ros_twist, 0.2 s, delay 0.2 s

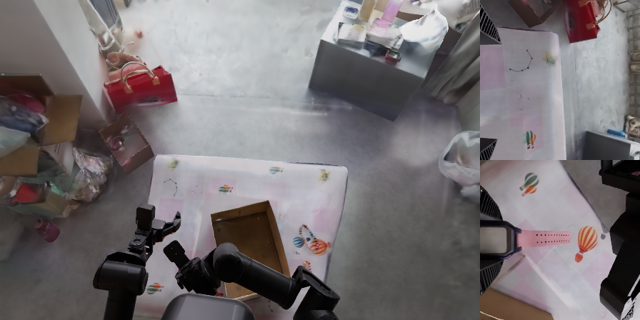R 275 122 196, 28 30 -91, 73 -68 0, 42. L 469 227 204, 80 -12 -58, -14 -99 2, 94. Camera 78 -49 1401, 45 2 -89, 8 -100 1

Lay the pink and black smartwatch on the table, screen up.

right_twist: {linear: {x: -0.006, y: 0.017, z: -0.127}, angular: {x: -0.09, y: 0.06, z: 0.18}}
right_gripper: {position: 0.000}
left_twist: {linear: {x: 0.000, y: 0.000, z: 0.000}, angular: {x: 0.00, y: 0.00, z: 0.00}}
left_gripper: {position: 0.094}
